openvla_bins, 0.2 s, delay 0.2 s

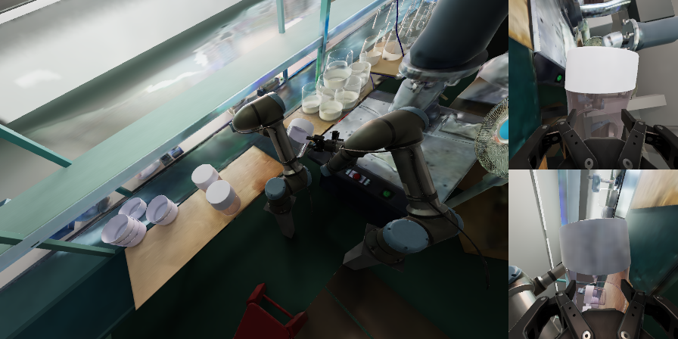R 339 -178 1024, -85 -25 47, 34 43 84, 88. L 224 -220 1092, 78 38 -50, -34 -42 -84, 88. Camera 966, -25 -57 -79

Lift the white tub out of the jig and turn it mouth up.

123 124 132 108 127 145 255 122 125 131 104 111 130 255
